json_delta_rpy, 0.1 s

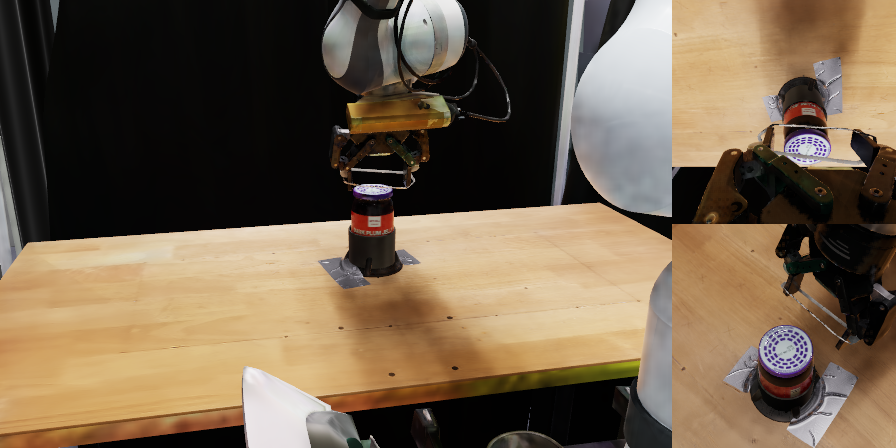R 623 109 155, 27 -5 -96, 3 100 -5, 83. Camera -320 298 435, 93 -12 -34, -13 -99 -1

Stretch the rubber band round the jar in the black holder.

{"arm": {"position": {"x": 2.8, "y": -0.7, "z": -4.7}}}
